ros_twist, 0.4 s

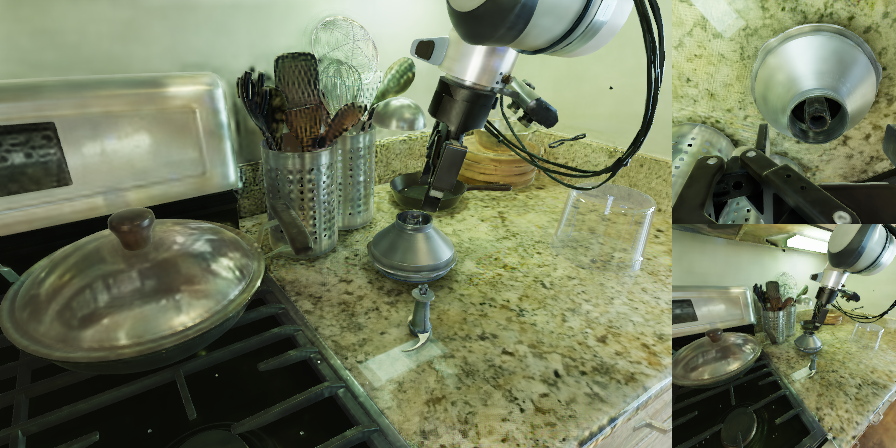R 628 120 123, 17 16 -97, -81 59 -5, 84. Camera 187 498 366, 79 -41 -45, -47 -89 -1

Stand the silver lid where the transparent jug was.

twist: {linear: {x: 0.004, y: 0.006, z: -0.063}, angular: {x: 0.04, y: 0.00, z: -0.04}}
gripper: {position: 0.088}
